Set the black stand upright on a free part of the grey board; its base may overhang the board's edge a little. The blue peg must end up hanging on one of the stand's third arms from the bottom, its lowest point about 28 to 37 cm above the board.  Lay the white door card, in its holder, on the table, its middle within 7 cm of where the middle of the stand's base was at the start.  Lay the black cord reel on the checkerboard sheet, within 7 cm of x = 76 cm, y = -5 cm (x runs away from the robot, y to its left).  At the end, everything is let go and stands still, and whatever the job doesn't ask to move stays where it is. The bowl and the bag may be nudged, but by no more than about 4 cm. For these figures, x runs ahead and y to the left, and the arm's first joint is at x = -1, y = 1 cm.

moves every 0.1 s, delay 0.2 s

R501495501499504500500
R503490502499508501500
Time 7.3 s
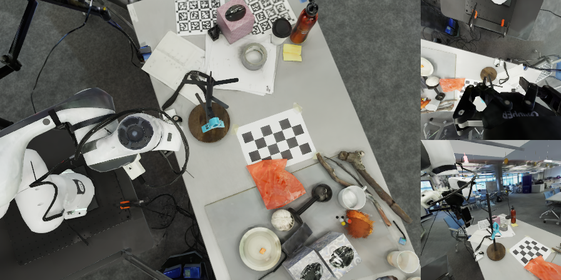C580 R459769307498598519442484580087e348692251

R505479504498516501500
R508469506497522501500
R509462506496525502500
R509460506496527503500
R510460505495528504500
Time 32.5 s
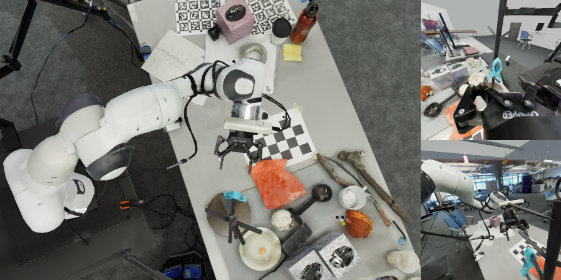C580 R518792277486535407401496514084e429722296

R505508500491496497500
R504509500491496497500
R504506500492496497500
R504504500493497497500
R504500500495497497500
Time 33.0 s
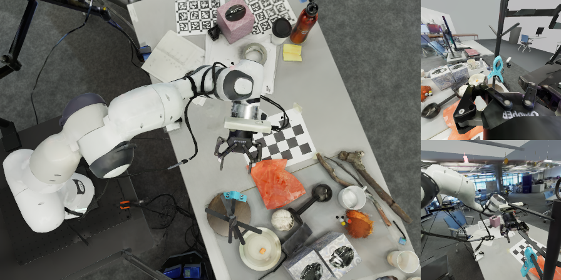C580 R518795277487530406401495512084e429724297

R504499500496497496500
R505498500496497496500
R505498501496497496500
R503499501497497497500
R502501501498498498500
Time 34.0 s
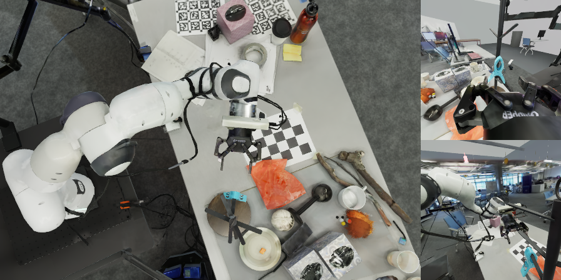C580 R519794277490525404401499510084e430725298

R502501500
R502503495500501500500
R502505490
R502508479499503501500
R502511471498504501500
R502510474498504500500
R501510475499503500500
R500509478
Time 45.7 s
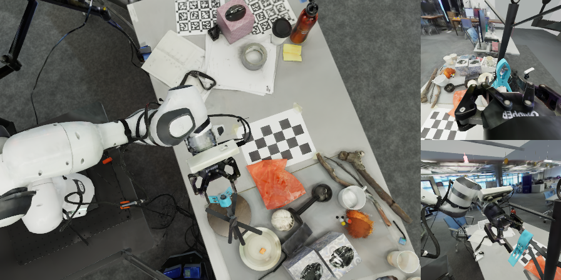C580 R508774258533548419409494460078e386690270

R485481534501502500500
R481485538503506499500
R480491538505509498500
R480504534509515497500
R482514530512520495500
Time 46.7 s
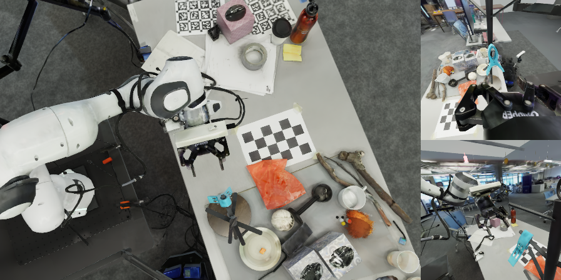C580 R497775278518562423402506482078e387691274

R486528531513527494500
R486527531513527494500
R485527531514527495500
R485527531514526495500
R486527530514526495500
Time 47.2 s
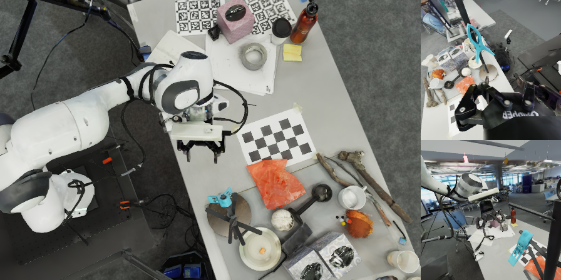C580 R492784288502574433402513512078e392692277

R487527529514526494500
R490529529515526494500
R491530529515526493500
R491531529515526493500
R489532528515526493500
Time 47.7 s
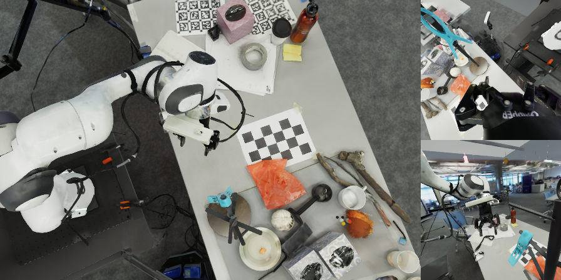C580 R486793300489586450411514544078e394693278

R487533527515526494500
R485532527515526494500
R484531526515526494500
R483531526515526493500
R482530525515525493500
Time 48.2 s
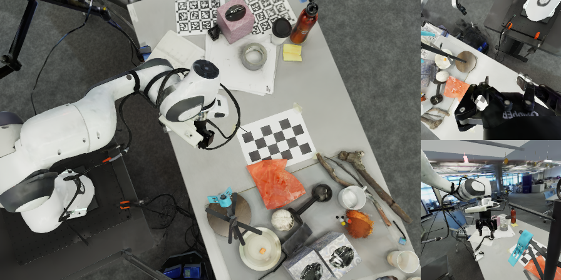C580 R482802309484594469427510567078e394693277

R480533525514524493500
R479536525512523493500
R483528518508518494500
R482531519506516495492
R482533522506515495492
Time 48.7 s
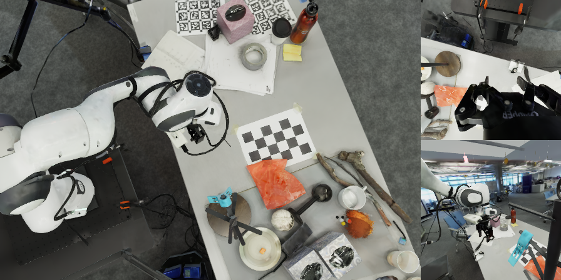C580 R477815319487598488447503585078e392692276

R482534523505514495494
R482539523504514495494
R483542524504513495494
R484546525504513496494
R487537520503511497500
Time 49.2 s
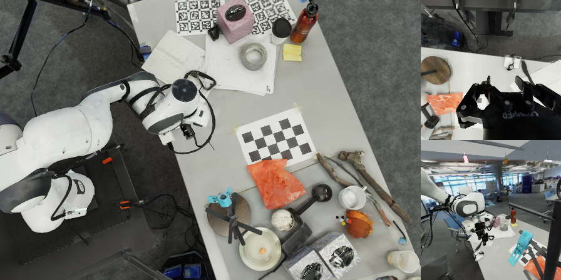C580 R473825325493600494457502590064e393693278

R488537520502510498494
R489535519502510497494
R490535519502510497500
R490533517502509497500
R491530514501508498500
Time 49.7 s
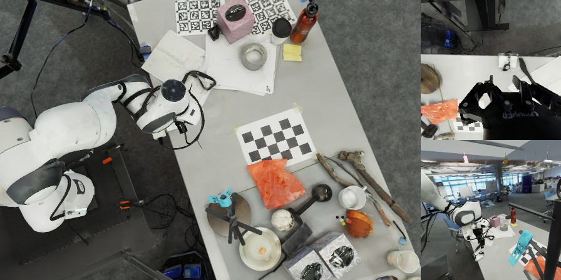C580 R468838332497600498467501594058e397695282

R493525512501507498500
R495521509501506498500
R496518508500506499500
R496516506500505499500
R496515506500505499500
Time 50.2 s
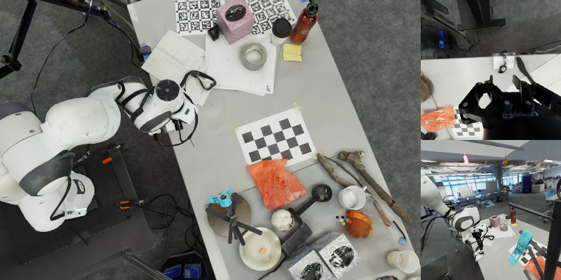C580 R466844336499600500472500596058e400697285

R496515506500504498500
R496515505500504498500
R496513504500504499500
R497511502499503499500
R499508500
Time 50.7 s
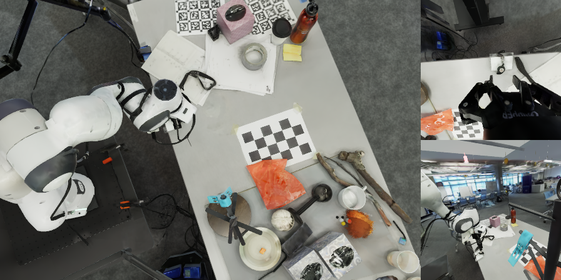C580 R465847338500600500474500596058e401698287

R499507500
R500506500
R500506500
R499506500
R499505500
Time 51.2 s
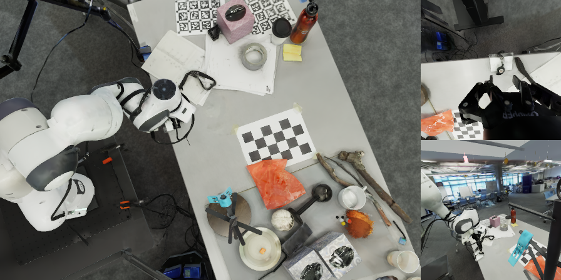C580 R465848338501600500475500597058e402698287

R500503500
hold
hold
hold
hold
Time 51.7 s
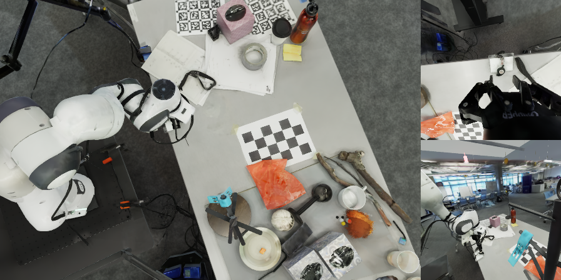C580 R465849338501600499476501597058e403699288

R500501500500503500500
R500503501500506500500
R499507501500512500500
R497511502500517500500
R496515502500521501500
R496517502501523501500
R496520502501520501500
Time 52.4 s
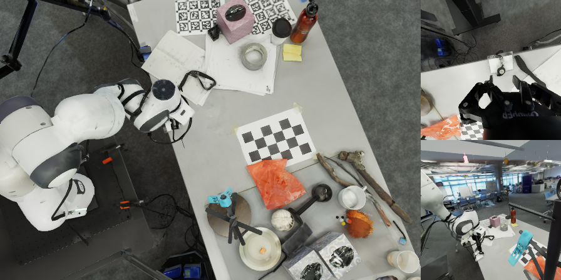C580 R465851338501600499490501600058e404700290

R497521502501516501500
R497519502501511501500
R498517503501507501500
R499514503501505501500
R499512503501503501500
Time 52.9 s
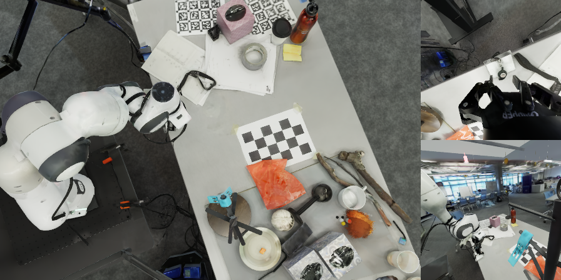C580 R464858337502600498508501600058e407703293

R500512504501503501500
R500511504
R501510504
R501510504
R501507504
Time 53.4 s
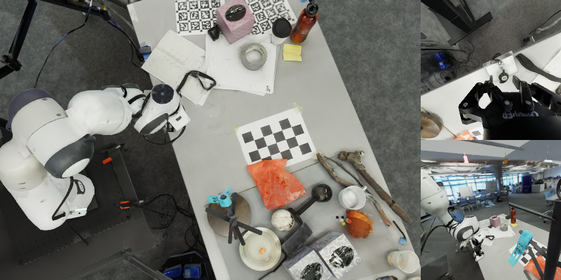C580 R463861337502600498509501600058e409705295

R501505504
R501503504
R501502504
R501502504
R501502504
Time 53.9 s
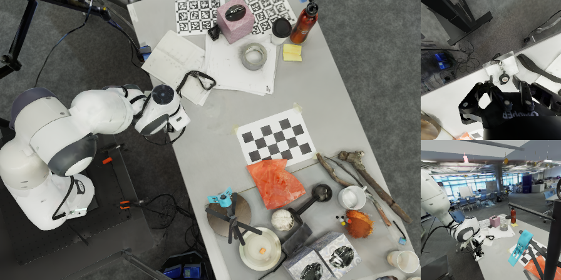C580 R463863337501600499510501599058e409706296

R501502502501500501460
R500501501500499501460
R500501500500498501460
R500500499500498501460
R499499499500499501466
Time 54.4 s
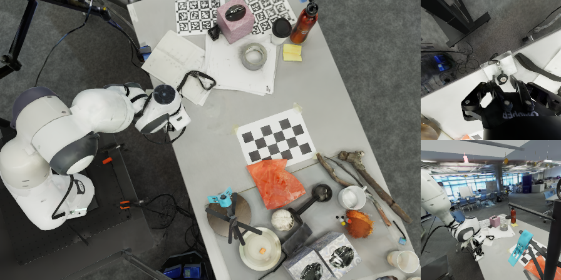C580 R464863338501600499511500599032e410706296

R499499499500500501471
R499499499500500501471
R499499499500500501471
hold
hold
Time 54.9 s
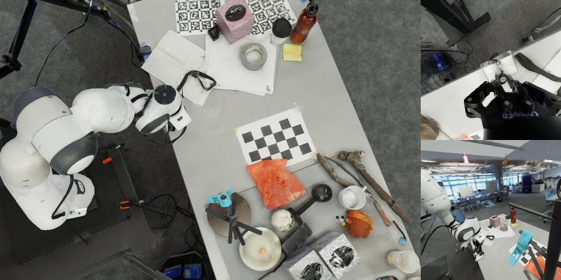C580 R464863338501600500511500599030e410706296

hold
hold
hold
hold
hold
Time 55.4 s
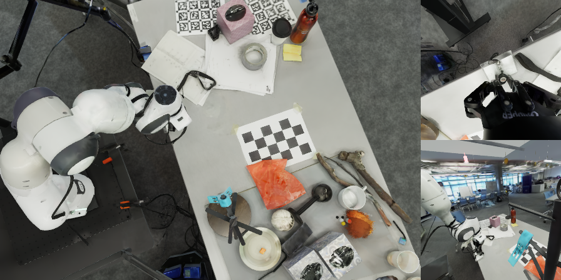C580 R464863338500600500511500599030e410706296

hold
R500492499
R501485499
R506471499
R510458498500501499490
R525453495500504499490
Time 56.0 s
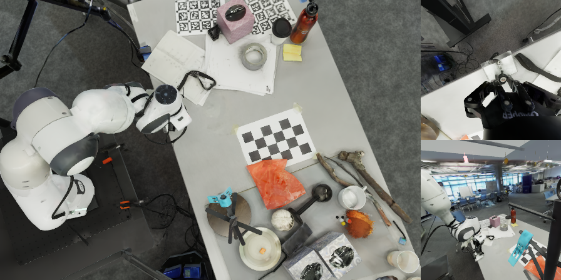C580 R464862338499600499511501599030e409705295

R537452491500506499490
R545462488500508499490
R549473487500509499490
R549483488500509499490
R536492492500507500490
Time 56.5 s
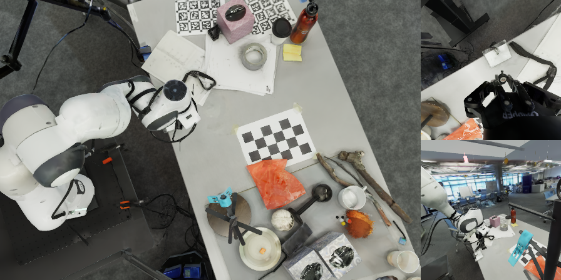C580 R476846336500600500518500598030e406701289

R537499494500507500490
R541505494499507500490
R548507493499509500490
R541508494499507500490
R543509494499508500490
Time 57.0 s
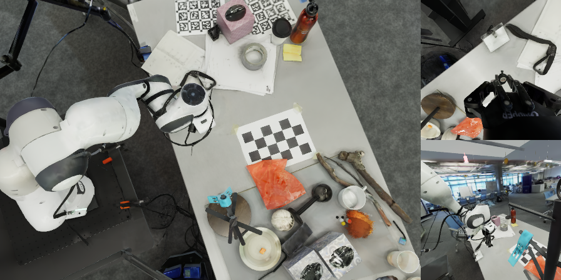C580 R489842332500600500527500596030e409702288

R545510494499509500490
R550510493499510499490
R543510494499508499490
R545511494499509499490
R546511494499510500490
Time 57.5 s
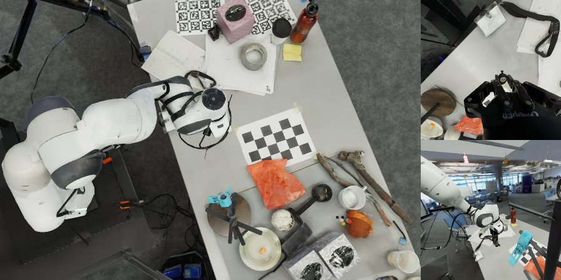C580 R505844329500600501536500593030e417709290

R551511493498511500490
R544510494498510499490
R546511494498510499490
R548511494498511499490
R552511493498512499490
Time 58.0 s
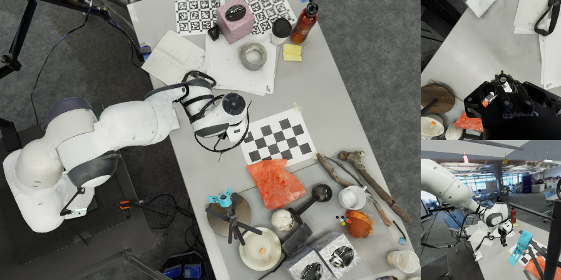C580 R518845326499600501543500590030e424715291

R544510494498510499490
R545514493498510499490
R547517493498510499490
R546518494498510499490
R548524493498510499490
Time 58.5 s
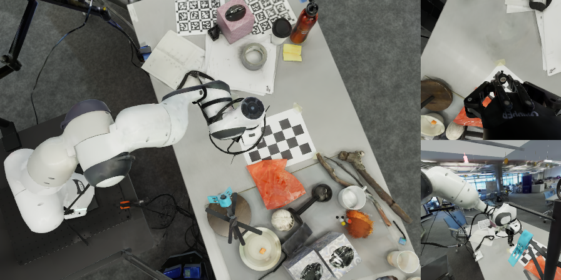C580 R533847323499600501553500585030e432725292

R546527494498509499490
R539526495498508499490
R535526496498506499490
R530524497498506499490
R527522498498505498490
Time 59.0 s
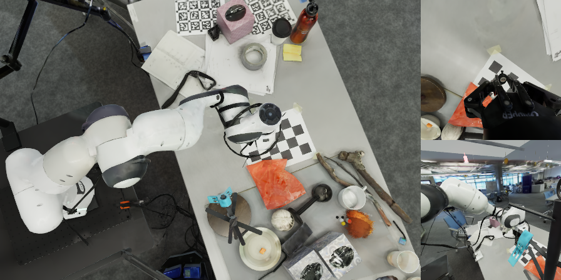C580 R544854320498600501558500581030e439737292

R523520499498505498490
R518515499498504498490
R514514499498504499490
R512513499498503499490
R511513499497503499490
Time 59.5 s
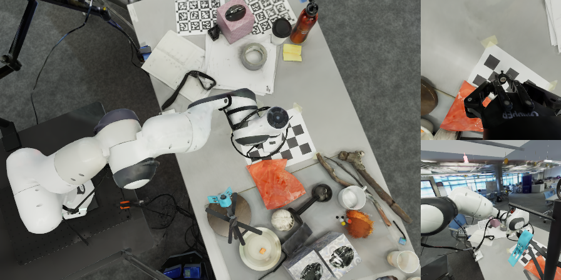C580 R549859320499600501560500580030e443745292

R510514498497503498490
R509512499498503498490
R508512498498503498490
R508512498498503498490
R507510498498503498490
